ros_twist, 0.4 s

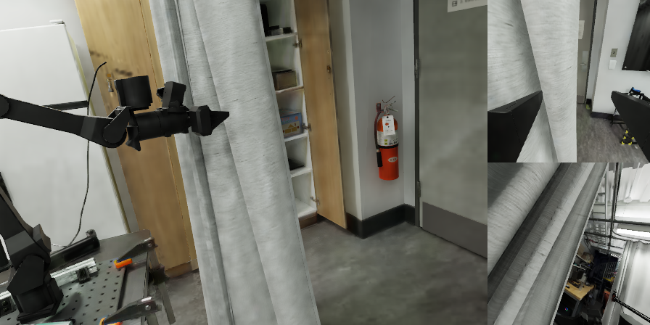R 430 156 304, 93 36 -8, 36 -93 1, 86. Camera 345 -638 425, 16 94 -30, 96 -21 -17

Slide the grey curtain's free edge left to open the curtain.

twist: {linear: {x: -0.072, y: -0.045, z: 0.003}, angular: {x: 0.00, y: 0.00, z: -0.09}}
gripper: {position: 0.086}
